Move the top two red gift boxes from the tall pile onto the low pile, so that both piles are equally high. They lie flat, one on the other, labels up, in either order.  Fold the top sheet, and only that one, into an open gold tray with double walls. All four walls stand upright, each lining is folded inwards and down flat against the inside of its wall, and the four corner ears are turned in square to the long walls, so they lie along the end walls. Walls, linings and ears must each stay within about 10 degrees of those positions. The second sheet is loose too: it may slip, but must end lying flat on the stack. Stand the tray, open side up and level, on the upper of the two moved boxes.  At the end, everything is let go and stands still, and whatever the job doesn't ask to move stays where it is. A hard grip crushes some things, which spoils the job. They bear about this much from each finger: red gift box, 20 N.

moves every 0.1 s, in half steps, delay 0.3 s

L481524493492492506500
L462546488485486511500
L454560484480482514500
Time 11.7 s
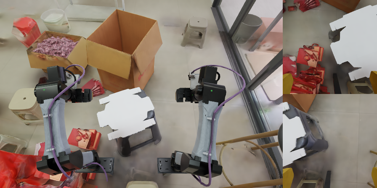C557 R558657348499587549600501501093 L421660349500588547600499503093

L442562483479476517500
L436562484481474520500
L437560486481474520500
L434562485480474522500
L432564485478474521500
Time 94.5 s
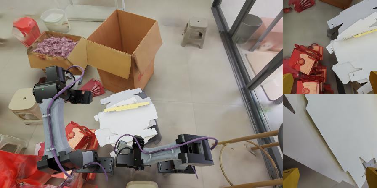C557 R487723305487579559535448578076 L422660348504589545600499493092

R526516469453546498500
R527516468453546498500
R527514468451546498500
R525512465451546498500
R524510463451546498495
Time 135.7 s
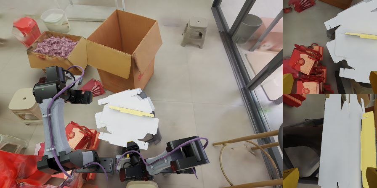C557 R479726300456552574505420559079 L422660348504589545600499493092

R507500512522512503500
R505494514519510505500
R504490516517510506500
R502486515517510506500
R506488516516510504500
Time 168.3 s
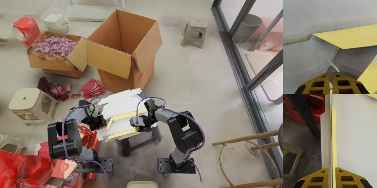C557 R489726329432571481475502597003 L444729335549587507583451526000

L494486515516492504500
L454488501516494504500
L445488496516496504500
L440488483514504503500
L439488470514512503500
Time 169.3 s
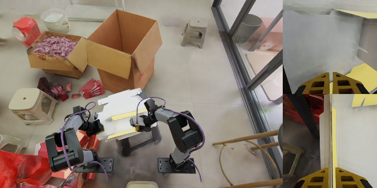C557 R489726329432571481475501597003 L436728327548586514581450532000

L491490428507516506500
L516492420504518507500
L533494411502518507500
L551494437502514507500
L570496466501512504500
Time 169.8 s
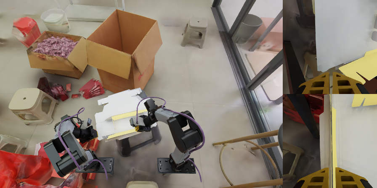C557 R489726329432571481475501597003 L432728317549586515581448529000

L574496486499508504500
L548494522
L523494557499488498500
L502494591502488499500
L491490617512490501500
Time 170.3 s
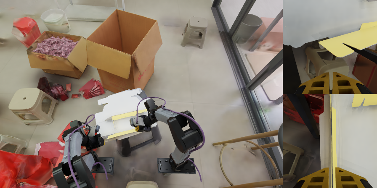C557 R489726329432571481475501597003 L443728307548587511585451518000

L495484635522494503500
L503482635524496504500
L525482620524498504500
L541482609522496501500
L545482590520496501500
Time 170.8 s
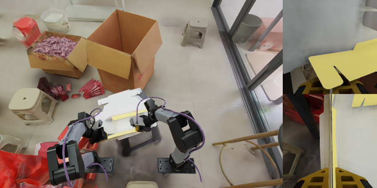C557 R489726329432571481475501597003 L446729319549587504584452526000

L542482581518494501500
L504478549520492493500
L469476517522494487500
L465478510521496489500
L461480484520504486500
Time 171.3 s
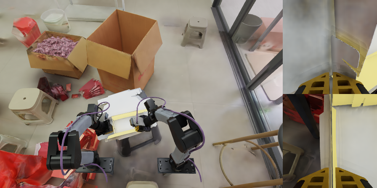C557 R489726329432571481475501597003 L453729328548587505584452525000

L461480465519512482500
L446482453520510478500
L468482463518514484500
L471492466518520476500
L468500471518522471500
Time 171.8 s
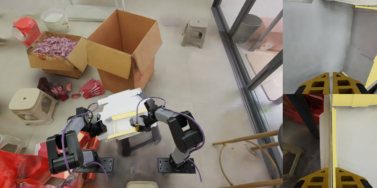C557 R489726329432571481475501597003 L440728326554582517576443531000

L452502478518514468500
L466490496525518482500
L472484503528518486500
L477486502524516487500
L473490499517510484500
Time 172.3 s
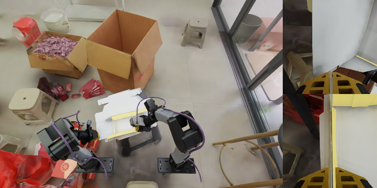C557 R489726329432571481475501597003 L432731319567572517566431530000

L475490500514508485500
L482488499514508487500
L486486499511508488500
L486486497511508490500
L486486497509506490500
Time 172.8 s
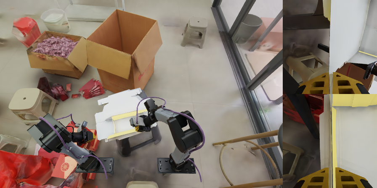C557 R489726329432571481475501597003 L426732318573565520561424522000

L486488497507506489500
L490488498504506491500
L497486497504506493500
L500484498503506497500
L503484497503506497500
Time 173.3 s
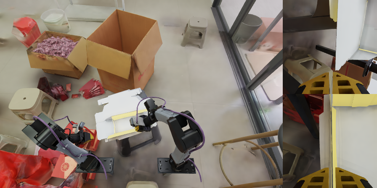C557 R489726329432571481475501597003 L423732318577560522557420518000

L500486498501506496500
L500486498501504496500
L500488498
L503492497
L503494497
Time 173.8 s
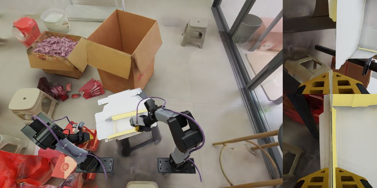C557 R489726329432571481475501597003 L423732318578559522556419516000

hold
hold
hold
hold
L500526502
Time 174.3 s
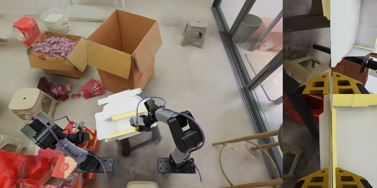C557 R489726329432571481475501597003 L423730318579557521555418515000

L501552502
L501572502
L501582502
L507564504502500507500
L515544508504500507500
L530526512504500507500
L548518516
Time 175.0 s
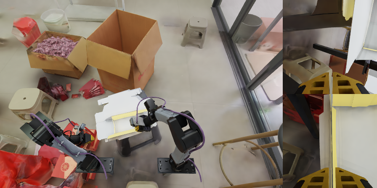C557 R489726329432571481475501597003 L424739317580556521553417517000

L548512520
L537508526505494505500
L514488528507490506500
L509466521506490501500
R495498497 L510442519506490501500
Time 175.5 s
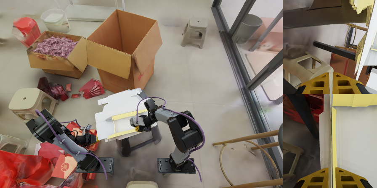C557 R489726329432571482475501597003 L431742317581557516555418516000

R497498497 L516426517502492500500
R497500497 L526418519497494503500
R497500497 L533418523493494504500
R497500497 L542422529489492510500
R497498497 L547426533488490514500
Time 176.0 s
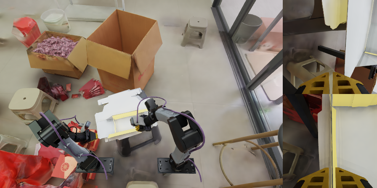C557 R490726330432571482476501597003 L430734321575563520562423513000

R497500497 L551434536487488517500
L548440539488486522500
L547450543487486526500
L544458546488484530500
R502504500 L545468551490482532500
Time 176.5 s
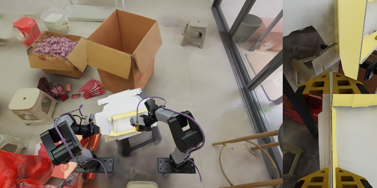C557 R489726330432571482476501597003 L438721325567572516571431513000

R504504501 L544476556494482533500
R504504501 L541488560499480527500
R504504501 L538494561508480518500
R504504501 L538506561512480511500
R504504501 L542512562517484506500
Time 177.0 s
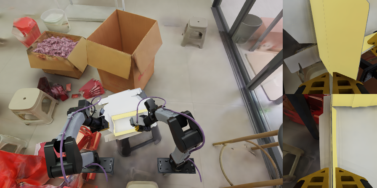C557 R489726329431570481475502597003 L452714329553585504583447519000

R504504501 L544522563519488505500
R504504501 L543532560518488502500
R504504501 L536538554516488500500
L530538551516490500500
L519522546518492501514
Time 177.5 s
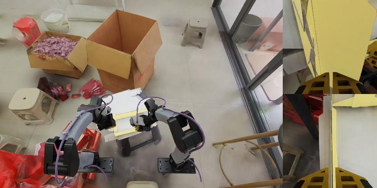C557 R489726330431570482475501597003 L460716332548588505585452523000

L510508544518494502506
L493484535515494512512
L481466528511496521506
L475462527508498535522
L476468523506498541516
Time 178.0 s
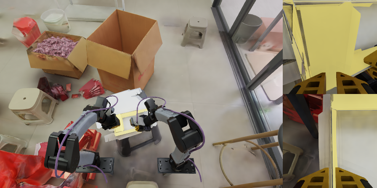C557 R489726330432571482475501597003 L463720333547588506585453525008

L479484517504498534508
L476496513500496539516
L474502514499494545516
L482500520503494536508
L480498522503494538516
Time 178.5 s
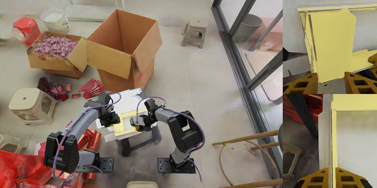C557 R489726330432571482475500597003 L460715334531595504592469524033

L476498521501494544515
L480498524503494536509
L488500522508494525500
L488500522511492515500
L494498523512494509500
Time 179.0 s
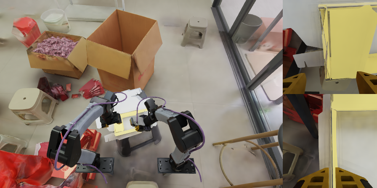C557 R489726330432571482475500597003 L457715333507600495597495523059

L499498527513494505500
L501498527514496503500
L504498526512496503500
L506500524512498501500
L507500520509500498500
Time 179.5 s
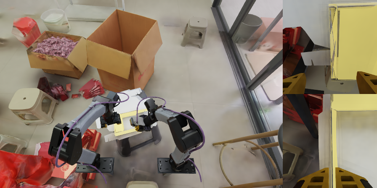C557 R489726330432571482475500597003 L454715332501600495597501526060

L507502514507500498500
L504502509
L501500504
hold
hold
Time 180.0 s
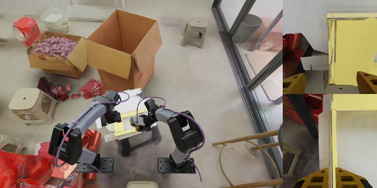C557 R489726330432571482475501597003 L455715335500600500596500527060

hold
L500518498
L500536498
L499552496
L497560489
L498548491
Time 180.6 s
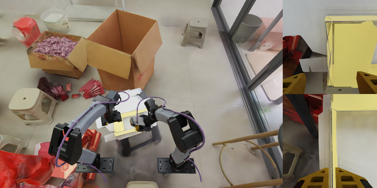C557 R489726330432571482475501597003 L455715336501600502596499527060

L499540496
L499536496
L496536491
L497534487
L497532487
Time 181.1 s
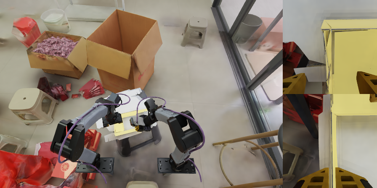C557 R489726330432571482475501597003 L456723337501600502596499527060

L495526486
L495524486
L496522484
L494520484493502502494
L492518482493500502494
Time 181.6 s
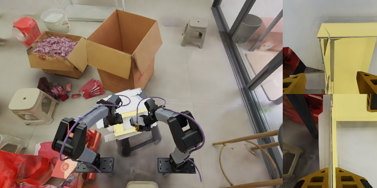C557 R489726330432571482475501597003 L456726337501600503596498527060

L492516482493500502483
L492514482493500502486
L491514479493500502479
L489514479493502502485
L491512479493502502479
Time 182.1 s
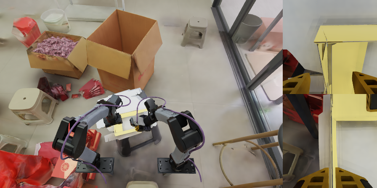C557 R489726330432571482475501597003 L456727338501600503596498527042

L492506483496502501486
L494502490498502501479
L496500493498502500486
L499496498
L504496499
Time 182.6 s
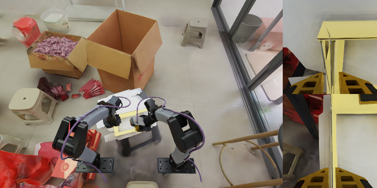C557 R489726330432571482475501597003 L455729336500600501596500527010

L502496499
L502496499
L502496499
L504496499
L504496499
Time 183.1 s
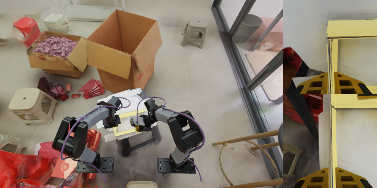C557 R489726330432571482475501597003 L454729336498600501597501525003

L504498499
L504498499
L504498499
L504498499
L504498499
L504498499
L504498499
L504498499
L504498499
L504498499
L504498499
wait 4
R500500500500500498514
R500500500500500498513
R500500500500500498510
L490502506502502507498
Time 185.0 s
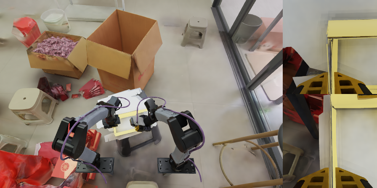C557 R489726330432570481475501597005 L454729335500600500597500526003

L486502507503502511498
L484502506503504511498
R509478504500500500509 L486502507504502509498
R519458507500500500509 L488502507502502509498
R528432513496506499500 L488502505502502507498
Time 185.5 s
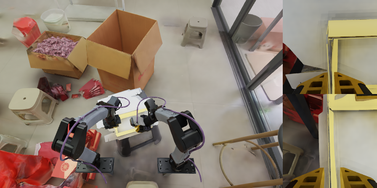C557 R489726330432571482475501597015 L456729335504600499596496528003

R532408520494512499500 L493502504
R525416515496510499500 L495502503
R520426509485518494493
R519436505474526489493
R519432513468538486491
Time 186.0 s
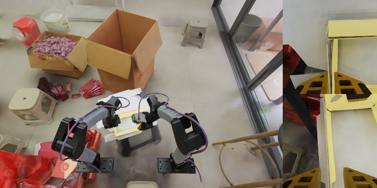C557 R492719333432571484479502598023 L455729335501600500596499528003

R520424519467544485495
R520424518467548485494 L502494500
R522424518465548485500 L502486500
R523424516463550484495 L502468500
R522424518463550484500 L501450502
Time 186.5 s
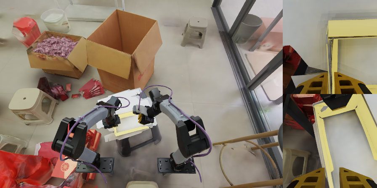C557 R494708337433573486497515599012 L454729335500600501596499527003

R525434517463550484494 L501442519500506498498
R527446517461550484500 L501442529502510499498
R532472518459550483500 L499450537500514500498
R535492523459550483500 L494462540498516500498
R539508526459550483500 L492480525494512500498
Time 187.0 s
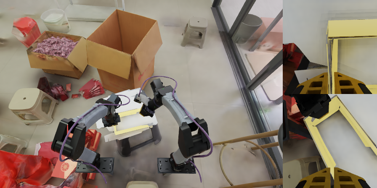C557 R497694343436576492526531591000 L455723337500600500597499525003

R538508530461550482500 L492494508493508502498
R537504534463550482500 L495500495493504502498
R537502534465548483500 L497500495
R537504534465548485500
R537506532465548485500
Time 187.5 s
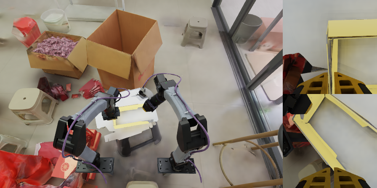C557 R503694350442581493556546569000 L455717343501600502599499517003

R528502519472536487500
R525504515474534487500
R524506512474534487500
R523506514476532490500
R520512511478528490500
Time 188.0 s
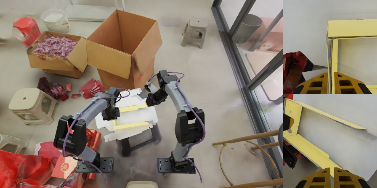C557 R508696356446584493574551544000 L455717343500600500599500517003

R515512506482524491500
R510514501484522492500
R510514501485520492500
R508518500485520492500
R508520500487516493500
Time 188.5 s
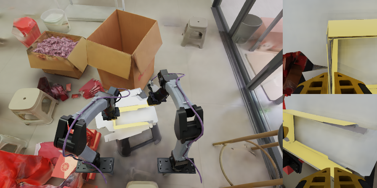C557 R510698358449586492582551526000 L455717343500600500599500517003

R506520500489512495500
R506518501493508496500
R506514501495504497500
R506512501
R506512501
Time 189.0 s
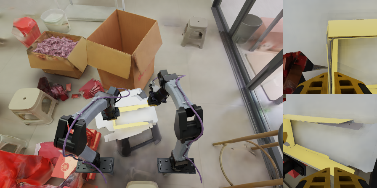C557 R510699358450586492585551516000 L454717343500600500599500517003

R506512501
R504510501
R504506501
hold
hold
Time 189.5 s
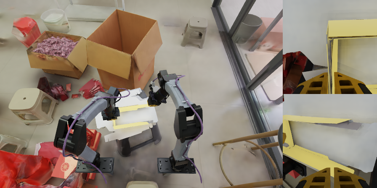C557 R510700358451586491585550515000 L454717343500600500599500517003

hold
R493506529
R485510558
R478508585
R480496569
R481504557
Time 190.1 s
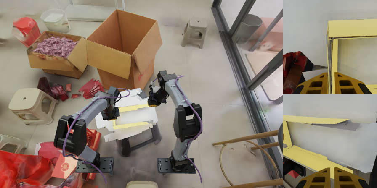C557 R510702359451587489586550514000 L454717343500600500599500517003

R481518551
R482520545
R486542532
R486552521
R490538498508498502500
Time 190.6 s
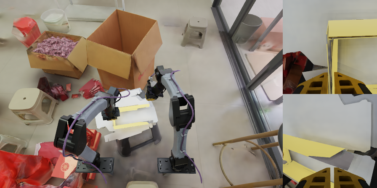C557 R508708373451587490586550513000 L454717343500600500599500517003

R494530474
R495510445
R493480436512498503500
R482456432517498504500
R472450433519498505500
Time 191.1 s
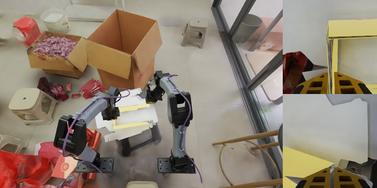C557 R508720371452587486586549510000 L454717343500600500599500517003

R455460443516498504500
R442472450512498503500
R436476467512500503500
R436476476510502502500
R474474489512504503500
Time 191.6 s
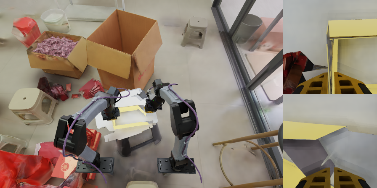C557 R505719355452587487586549512000 L454717343500600500599500517003

R513472499511504505500
R551472501509502504500
R576472503509500504500
R586474495509496504500
R562474483507492504500
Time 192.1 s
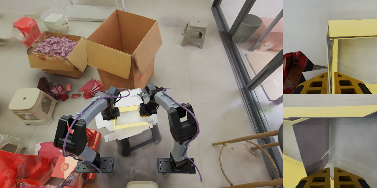C557 R500719349453587487587549511000 L454717343500600500599500517003

R559474471505488503500
R562474466505486503500
R571474462503488503500
R557474438503490503500
R534474416503488503500
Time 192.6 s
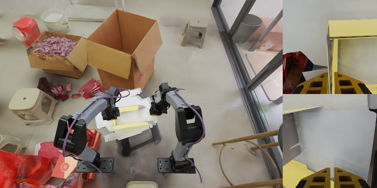C557 R516719350452587491587549509000 L454717343500600500599500517003

R518474395503486503500
R484474407503488503500
R457478419503490503500
R447482439501494502500
R437484478
